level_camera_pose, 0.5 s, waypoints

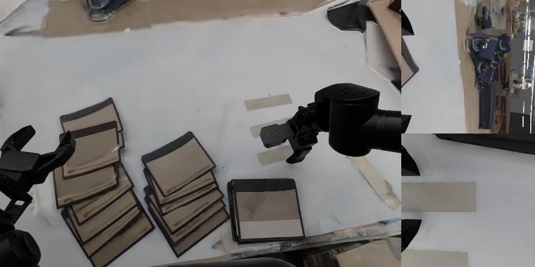R 272 700 294, 0 100 0, -28 0 96, 58. L -359 514 278, 15 25 96, 99 -2 -15, 94. Camera 720, 0 89 45, 100 0 0
R568675323500600500472500596058 L410628320515525596599498485094

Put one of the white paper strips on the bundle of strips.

R568679323500600500472500596058
